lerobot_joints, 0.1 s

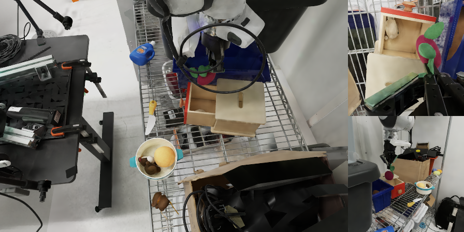R joints -11 48 11 -71 -5 123 -1, 773 -31 212, 8 7 -99, 0 100 7, 3. Camera 640 -427 713, 2 45 -89, 100 -7 -1
{"j1.pos": -11.1, "j2.pos": 48.2, "j3.pos": 11.2, "j4.pos": -71.0, "j5.pos": -5.5, "j6.pos": 122.8, "j7.pos": -0.8, "grip.pos": 4}

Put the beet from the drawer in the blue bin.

{"j1.pos": -12.9, "j2.pos": 42.4, "j3.pos": 13.3, "j4.pos": -80.8, "j5.pos": -7.4, "j6.pos": 131.7, "j7.pos": -11.7, "grip.pos": 0}
